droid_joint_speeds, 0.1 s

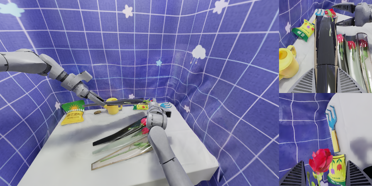R joints -47 8 -28 -106 75 32 -49, 672 -78 140, 90 -8 -43, -42 12 -90, 91. L joints -70 65 133 -80 -64 20 -62, 585 267 230, 19 -60 -78, -90 -42 10, 48. Base. Camera 43 26 619, 86 0 -51, 0 -100 0

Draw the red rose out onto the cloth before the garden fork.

[0.09, 0.01, 0.06, 0.21, 0.10, 0.00, 0.14, 0.24, 0.00, 0.00, 0.00, 0.00, 0.00, 0.00, 0.00, 0.96, 0.000, 0.000, 0.00]
